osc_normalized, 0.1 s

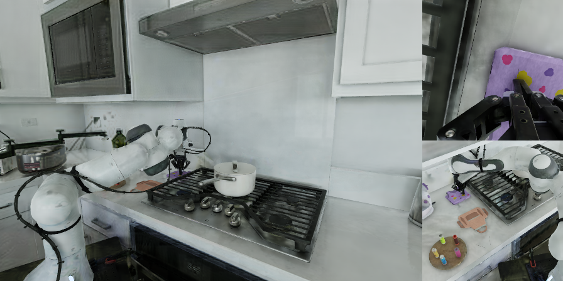R 411 -620 28, -1 1 -100, 79 61 0, 1. Camera -811 -56 465, 82 -54 -17, -55 -84 -1

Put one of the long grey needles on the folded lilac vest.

[0.000, 0.000, 0.000, 0.000, 0.000, 0.000, 1.00]
